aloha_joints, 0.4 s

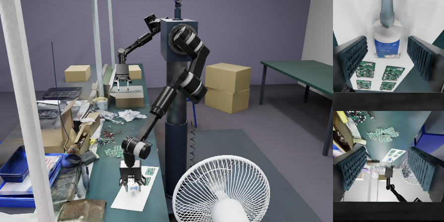R joints -28 13 -102 135 53 86, 400 -180 304, -1 77 -64, -100 -1 0, 57. L joints 47 35 -24 43 -71 147, 365 628 28, -5 -42 -91, 99 -10 0, 54. Torso joints 404. Base. Camera 371 1842 865, -13 -93 -34, -99 14 0
[0.829, 0.604, -0.411, 0.754, -1.243, 2.561, 0.64, -0.496, 0.233, -1.785, 2.357, 0.929, 1.494, 0.67, 0.404, 0.000, 0.000, 0.000]

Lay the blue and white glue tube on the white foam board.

[0.809, 0.548, -0.481, 0.772, -1.245, 2.535, 0.67, -0.496, 0.233, -1.785, 2.357, 0.929, 1.494, 0.69, 0.404, 0.000, 0.000, 0.000]
